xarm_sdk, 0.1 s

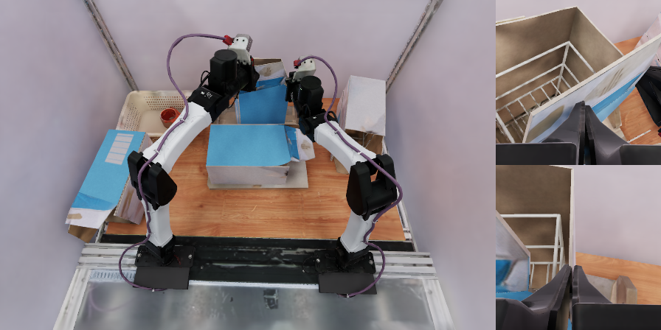R 544 -115 311, 98 20 -6, 20 -98 0, 3. L 502 2 378, 86 -47 -19, -43 -88 21, 0. Camera -175 -3 952, 51 3 -86, 3 -100 -2
right.set_servo_cartesian([543.5, -115.0, 311.3, 179.8, -86.6, 12.0])
right.set_gripper_position(26)
left.set_servo_cartesian([502.1, 2.1, 377.7, 132.5, -73.6, 20.0])
left.set_gripper_position(0)

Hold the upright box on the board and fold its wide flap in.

right.set_gripper_position(0)
left.set_servo_cartesian([530.9, 10.8, 356.2, 144.9, -69.8, 7.6])
